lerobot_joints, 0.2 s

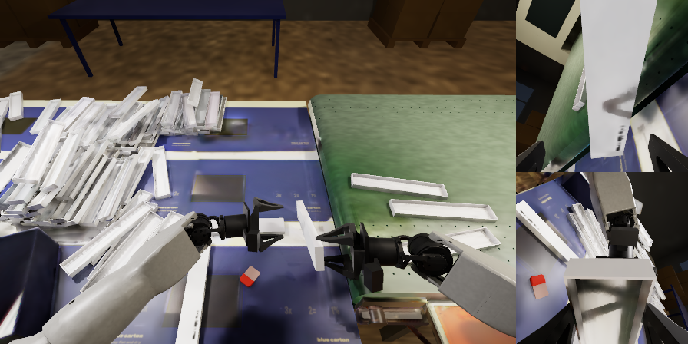R joints -9 -60 39 116 7 33 23, 419 -83 257, 13 97 -19, 55 9 83, 54. L joints 20 40 -45 -95 -11 -35 25, 526 3 201, 18 -98 -12, -57 0 -82, 81. Torso joints -310. Base. Camera 156 59 786, 69 0 -73, 0 -100 0
{"right_j1.pos": -9.4, "right_j2.pos": -60.3, "right_j3.pos": 38.9, "right_j4.pos": 115.5, "right_j5.pos": 6.8, "right_j6.pos": 33.4, "right_j7.pos": 23.2, "right_grip.pos": 60, "left_j1.pos": 20.0, "left_j2.pos": 40.3, "left_j3.pos": -45.1, "left_j4.pos": -95.2, "left_j5.pos": -10.7, "left_j6.pos": -35.0, "left_j7.pos": 25.3, "left_grip.pos": 90, "t1.pos": -310.0, "forward.pos": 0.0, "left.pos": 0.0, "turn_left.pos": 0.0}

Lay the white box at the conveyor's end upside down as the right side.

{"right_j1.pos": -8.7, "right_j2.pos": -60.2, "right_j3.pos": 38.5, "right_j4.pos": 115.4, "right_j5.pos": 5.4, "right_j6.pos": 33.6, "right_j7.pos": 22.1, "right_grip.pos": 55, "left_j1.pos": 20.0, "left_j2.pos": 39.5, "left_j3.pos": -45.4, "left_j4.pos": -94.9, "left_j5.pos": -11.0, "left_j6.pos": -34.6, "left_j7.pos": 25.3, "left_grip.pos": 91, "t1.pos": -310.0, "forward.pos": 0.0, "left.pos": 0.0, "turn_left.pos": 0.0}
